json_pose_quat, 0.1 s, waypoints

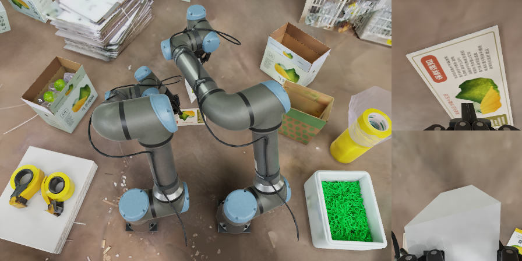R 677 -26 215, 0 0 -100, 21 -98 0, 48. L 508 56 49, -12 -48 -87, 97 -26 0, 1. Camera -231 -43 1269, 46 1 -89, 1 -100 -1
{"right": {"position": [0.677, -0.026, 0.215], "rotation": [0.001, 0.994, 0.107, -0.001], "gripper": 0.048}, "left": {"position": [0.508, 0.056, 0.049], "rotation": [0.159, 0.766, 0.589, -0.204], "gripper": 0.001}}

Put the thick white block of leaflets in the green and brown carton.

{"right": {"position": [0.679, -0.026, 0.219], "rotation": [0.000, 0.995, 0.102, 0.001], "gripper": 0.009}, "left": {"position": [0.507, 0.056, 0.048], "rotation": [0.159, 0.769, 0.585, -0.203], "gripper": 0.000}}
